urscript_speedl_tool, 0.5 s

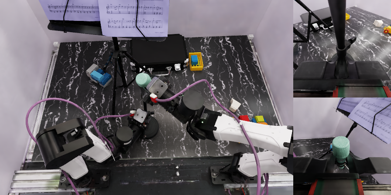R -33 598 423, -75 -18 63, 63 -45 63, 42. L -29 864 407, 53 17 83, 84 2 -54, 15. Camera 945, -3 86 51, 100 4 0

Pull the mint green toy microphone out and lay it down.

speedl(in_tool([0.006, -0.001, -0.001, 0.00, 0.00, 0.00]), a=5) # right
rq_move(154) # right
speedl(in_tool([0.000, 0.000, 0.000, 0.00, 0.00, 0.00]), a=5) # left
rq_move(255) # left
